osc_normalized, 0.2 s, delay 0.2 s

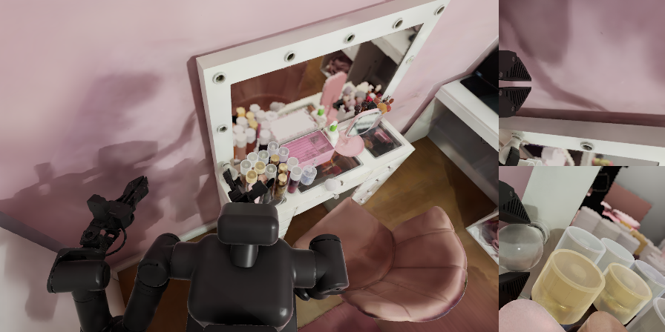R 449 77 129, 88 30 -36, -12 -60 -79, 62. L 267 356 378, 94 -22 -27, -23 -97 -1, 7. Camera -169 -7 1225, 52 0 -85, 4 -100 2

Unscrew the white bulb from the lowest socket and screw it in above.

[0.000, 0.000, 0.000, 0.000, 0.000, 0.000, 0.05, 0.000, 0.000, 0.000, 0.000, 0.000, 0.000, 0.87]
